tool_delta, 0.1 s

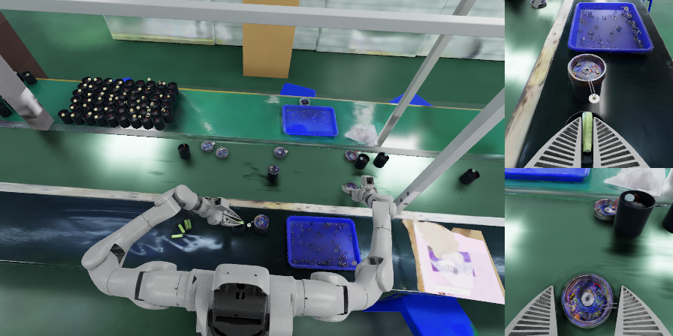R 553 1285 732, -2 74 67, 100 0 4, 85. L -42 1220 509, 67 74 0, 0 0 -100, 12. Camera 1301, 2 83 55, 100 -2 0

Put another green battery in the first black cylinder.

R500500502500500500475 L493498507501499501515
